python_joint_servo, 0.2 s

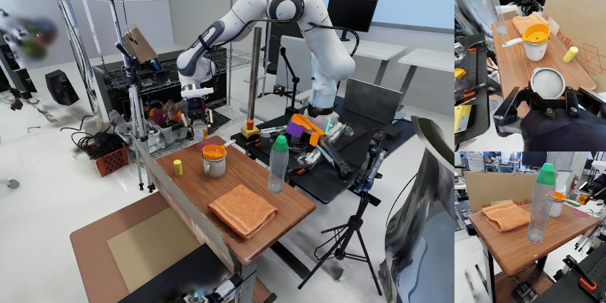R joints -27 35 -9 -104 51 111 39, 555 -209 83, 21 67 -71, 96 -29 1, 65. Camera 1000 608 642, -48 -66 -58, -81 59 0
arm.servo_j([-0.479, 0.619, -0.165, -1.818, 0.884, 1.942, 0.681])
arm.gripper.move(0.065)

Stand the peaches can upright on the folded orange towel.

arm.servo_j([-0.373, 0.407, -0.160, -2.005, 0.880, 2.016, 0.795])
arm.gripper.move(0.025)
